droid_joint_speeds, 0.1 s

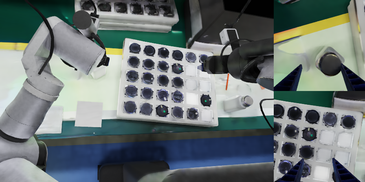R joints -46 -43 28 -129 -46 109 -32, 379 -155 198, 42 5 -91, 8 -100 -2, 52. L joints -27 45 -11 -113 44 91 71, 426 249 134, 41 -11 -91, -25 -97 1, 71. Camera 128 217 739, 28 -20 -94, -5 -98 19

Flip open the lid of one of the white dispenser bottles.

[-0.59, -0.01, 0.66, 0.26, -0.57, -0.04, 1.18, 0.49, -0.08, 0.19, -0.09, -0.03, 0.14, -0.05, -0.12, 0.33]
